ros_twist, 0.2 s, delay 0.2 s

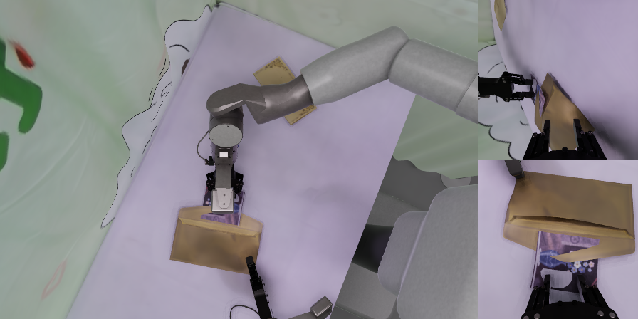R 443 36 16, -18 47 -86, 93 36 0, 40. L 311 173 37, 53 -62 -58, -36 45 -82, 35. Camera 390 68 939, 6 -13 -99, -91 -40 0

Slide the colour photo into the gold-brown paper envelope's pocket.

right_twist: {linear: {x: 0.000, y: -0.002, z: 0.006}, angular: {x: 0.00, y: 0.00, z: 0.00}}
right_gripper: {position: 0.040}
left_twist: {linear: {x: 0.000, y: 0.000, z: 0.000}, angular: {x: 0.00, y: 0.00, z: 0.00}}
left_gripper: {position: 0.036}
